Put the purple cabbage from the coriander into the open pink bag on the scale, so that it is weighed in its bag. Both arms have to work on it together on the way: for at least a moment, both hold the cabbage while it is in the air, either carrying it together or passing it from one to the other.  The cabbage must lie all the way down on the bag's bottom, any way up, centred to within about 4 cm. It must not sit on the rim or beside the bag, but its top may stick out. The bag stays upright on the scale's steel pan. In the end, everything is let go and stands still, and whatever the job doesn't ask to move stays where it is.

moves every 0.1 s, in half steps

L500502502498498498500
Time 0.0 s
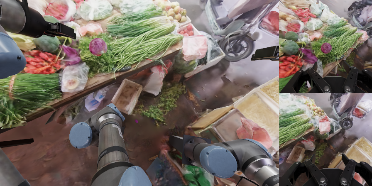C573 R603593309508590543599499483087 L422588340507588547599501485087

L497504508497494495500
L491510519492486488500
L485518530487478482500
L478528543480468472500
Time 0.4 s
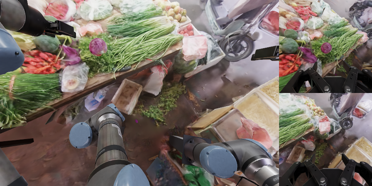C573 R603593309508590543599499483087 L421589342508589545599496490087

L472538554474460465500
L468550566468450460500
L465560575461442457500
L461572583455436456500
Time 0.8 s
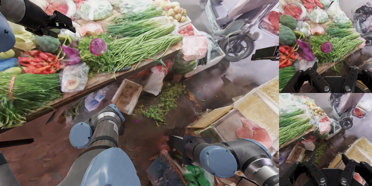C573 R603593309508590543599499483087 L418594349515592536598480510087

L460584589451430455500
L462596593447426456500
L464608593442424460500
L468618594439422463500
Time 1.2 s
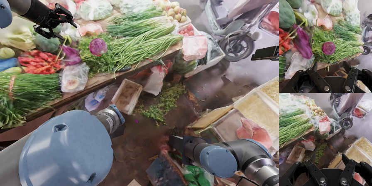C573 R603593309508590543599499483087 L413604358523595523587470540087

L470626590437422467500
L475630587436424471500
L480632580437428475500
L483630572439432479500
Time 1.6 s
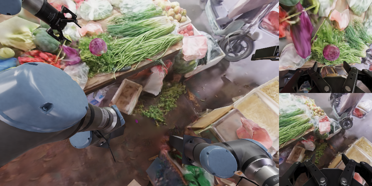C573 R603593309508590543599499483087 L410618369531595507564474572087

L489624563442438484500
L493616554447446489500
L494602544453454492500
L496584534463464494500
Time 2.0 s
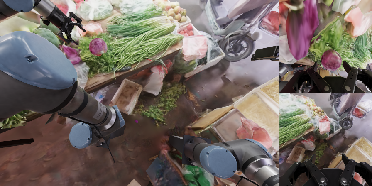C573 R603593309508590543599499483087 L409633377538592493542489590087

L498562524472474497500
L500540514482482497500
L501522508490490498500
L499512504494494499500
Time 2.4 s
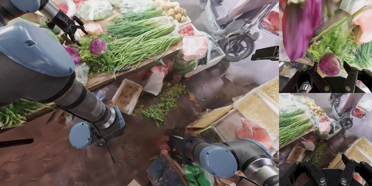C573 R603593309508590543599499483087 L408640379540591487532499595087

L500506502
hold
hold
R498500502
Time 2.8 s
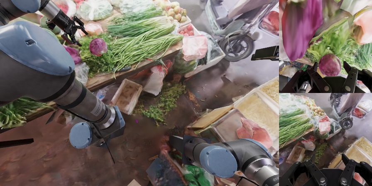C573 R603593309508590543599499483087 L408641380540591487531500595087

R492498509500502502500
R485498518501506506500
R474496532500510510500
R464492546502516514500
R449490560501520518500
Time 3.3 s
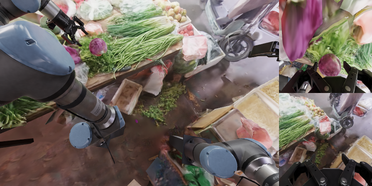C573 R600593312507590543598503479087 L408641380540590487531500595087

R437490572500524522500
R423490584500528526500
R408492596499532528500
R395494606497536532500
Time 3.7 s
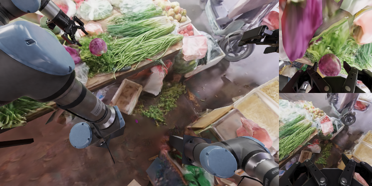C573 R591592322502591542594512468087 L408641380540590487531500595087

R381498613496538534500
R368502617494542537500
R353508621493544539500
R341514623491548541500
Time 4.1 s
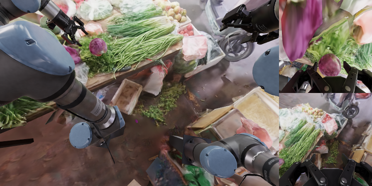C573 R576592336496591540584525453087 L408641380540590487531500595087

R326520624489550541500
R315526622487552542500
R303534620483554542500
R292542614481556541500
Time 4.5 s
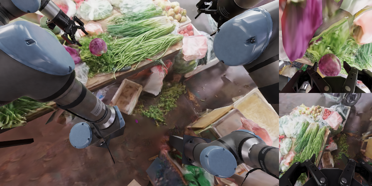C573 R554595351488592537567535434087 L408641380540590487531500595087

R283550607479556541500
R274558599477556541500
R269564590475556538500
R265572579473556538500
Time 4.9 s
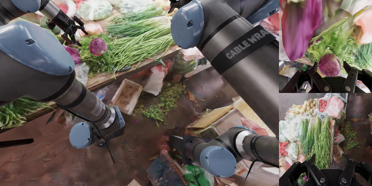C573 R528602363480593532543537418087 L408641380540591487531500595087

R263578567472556536500
R263586555470556533500
R265590543470554531500
R271594534469552529500
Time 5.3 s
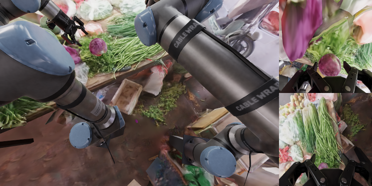C573 R500612370474593526517531407087 L408641380540591487531500595087

R277596522469550527500
R287596512470548523500
R298596504470546521500
R312594496471544517500
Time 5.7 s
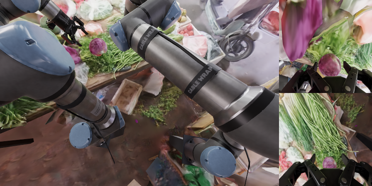C573 R477622372469593521497521402087 L408641380540591487531500595087

R325590490473540516500
R342586485475536514500
R359578482478532512500
R379570481480528511500
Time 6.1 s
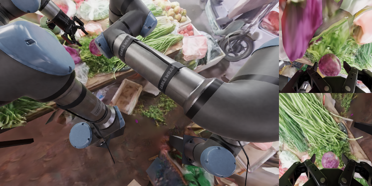C573 R454634371466593515479508403087 L408641380540591487531500595087

R399558483482524509500
R419546486487518506500
R443534490489514504500
R463522494493508503500
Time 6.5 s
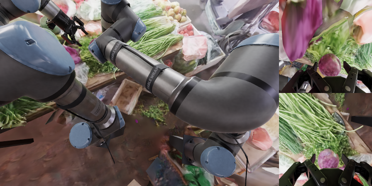C573 R444640369465593512470501405087 L408641380540591487531500595087

R478512496496504501500
R488506498
R494502499
hold
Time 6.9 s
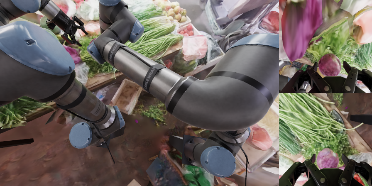C573 R442641369464593511469500405087 L408641380540591487531500595087

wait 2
R493512503 L504510501
R489522506 L508520501
R486532510 L512532500
R482536511 L516538501
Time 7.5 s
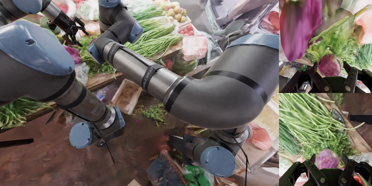C573 R441643369465593511469499405087 L409643380540591487531500595087

R484532509 L514534500
R484532509 L514536500
R484534509 L514538500
R482538511 L516540501
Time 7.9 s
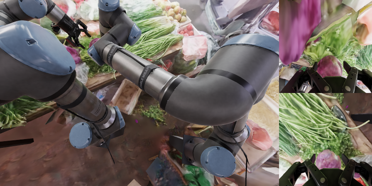C573 R439647370465593511469499405087 L410647380540591487531500595087

R482540513 L516544499
R484534509 L514536500
R484534509 L514536498
R485536507 L517536497
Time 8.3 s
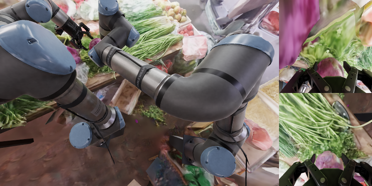C573 R437652371465593511469499405087 L412651379540591487531500595087

R485538507 L519540495
R485542507 L519542495
R487534506 L517534497
R489530506 L515530496
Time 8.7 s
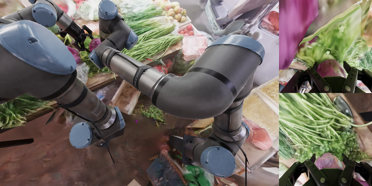C573 R435656372465593511469499405087 L414656379540591487531500595087

R491526505 L513526498
R493518505 L509520497
R495510503 L506514499
R497506504502500500471 L504508499500500500470
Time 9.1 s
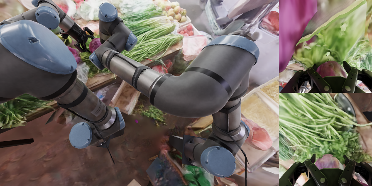C573 R434659372465593511469499405087 L415658379540591487531500595087

R500502502502500500471 L502506500500500500470
R500500502502500500471 L502504500500500500470
hold
R502502500500500500482 L502502500500500500477
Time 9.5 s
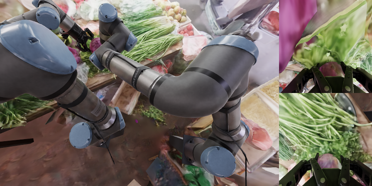C573 R434659372465593511469500405066 L415658379540591487531500595067

R500500500500500500490 L504502499500500500488
R500498502500500500494 L504502499500500500494
R500498502500500500494 L505502497
R500498502500500500494 L505500497
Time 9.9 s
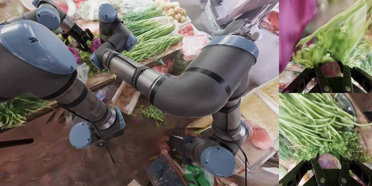C573 R434659372465593511469500405064 L415659379540591488531500595058

L505500497
L505500497
L505500497
L505500497
L505500497
L505498497
R500490502 L505492497
R500484502 L505484497
R500472500 L507474497
R502462500 L507462495
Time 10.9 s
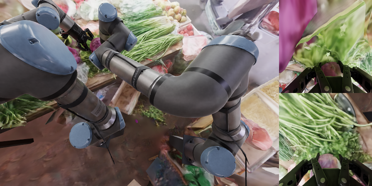C573 R434659372465593511469499405062 L415658379539591488531500595058

R502450500 L509454495
R502442500 L509450495
R502440500 L511448496
R502444500 L509452495
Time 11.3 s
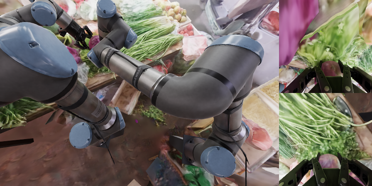C573 R435654372466593511469499405060 L415652379539591488531500595058

R506446499 L513454494
R511446498 L517454493
R513446496 L522454492
R517444495 L524454490
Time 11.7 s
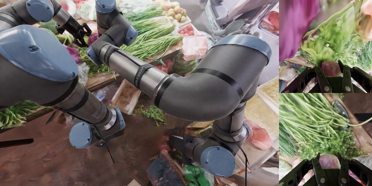C573 R436649371466593511469499405060 L417647378539591488531500595058

R517444495 L526452490
R517444493 L526452488
R519444493 L528452489
R515454494 L524462490
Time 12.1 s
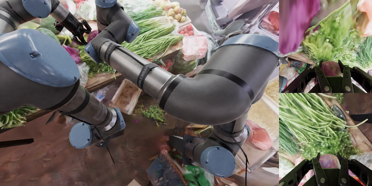C573 R439643370466593511469500405059 L419642377539591488531500595058

R511464496 L520472491
R506474499 L514482492
R502482500 L511488494
R500486500 L509492495
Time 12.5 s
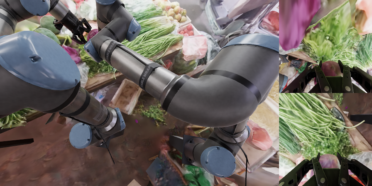C573 R440641370465593511469499405059 L420640377539591488531500595058

R500488502 L509494495
R498488502 L507496495
R498490502 L507496495
R498490502 L507496497
R498490502 L507496497
R498490502 L507496497
R498490502 L507496497
R498490502 L507496497
R498490502 L507498495
R498490502 L507498495
R509488495 L518496491
R520488491 L529496487
R531488487 L540494482498502498500
R535486484502502502500 L546494480
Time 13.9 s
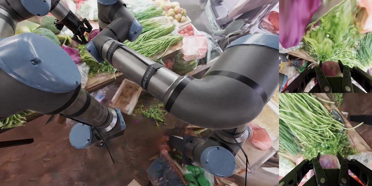C573 R442641369466593511469499405058 L422639376539591487531500595058

R540486482 L548494478
R542486481 L551494476
R542486481 L551494476
R540486481 L551494476
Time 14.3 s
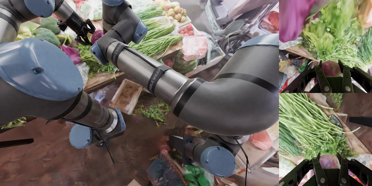C573 R447640366466593511468499405058 L427639373540591487531500595058

R540486481 L551494476
R540486481 L551494476498502498500
R540486481 L551494476
R542486481502502502500 L551494476
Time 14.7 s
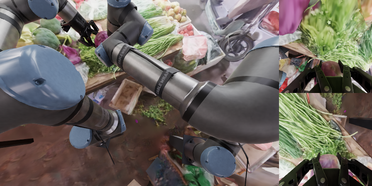C573 R452640364466593511468500405059 L433638371540591487532500595058

R542486481 L551494476
R542486481 L551494476
R542488481 L551494476500502500500
R540488481 L550494478
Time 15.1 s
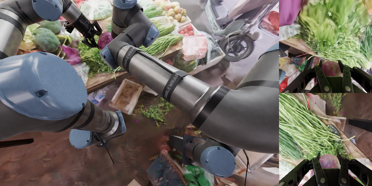C573 R457639362466593511467500405059 L437638369540591486532500595058

R540488481 L550494478
R540488481 L550494478
R540488481 L551494476
R540488481502502502500 L551494476
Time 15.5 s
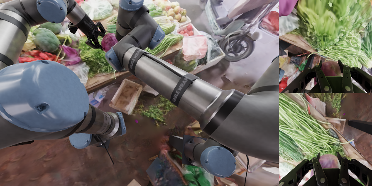C573 R463639359466593512467500406059 L443638366539591486533500595058

R542488481 L551494476500502498500
R542486481 L551494476
R542486481 L551494476
R540488481 L551496476
